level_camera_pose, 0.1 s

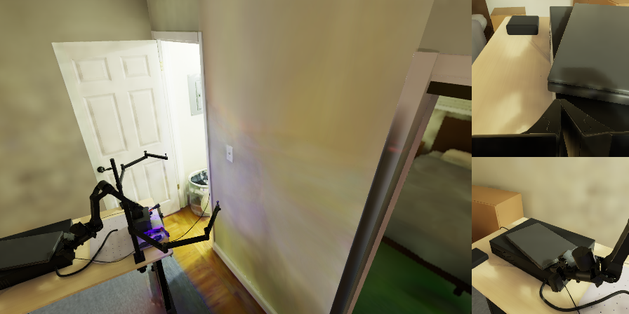R -1019 1138 944, -81 37 -45, -49 0 87, 0. Camera 1167, 0 47 88, 100 0 0
R245784486419537455451500587000

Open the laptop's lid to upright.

R243786485419537456452500588000
